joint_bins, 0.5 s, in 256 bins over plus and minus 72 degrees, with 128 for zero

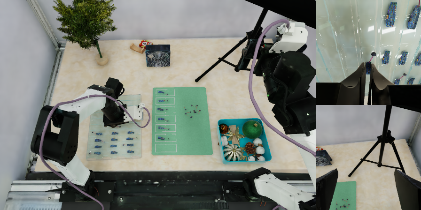R joints 21 56 78 -28 24 4, 315 -265 424, 99 -7 -11, -8 -100 -4, 86. L joints -18 96 57 -47 11 70, 269 222 31, 0 -20 -98, -100 -4 1, 9. Camera -155 16 959, 49 2 -87, 0 -100 -2

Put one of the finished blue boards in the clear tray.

128 128 128 128 128 128 255 128 130 126 132 128 128 12
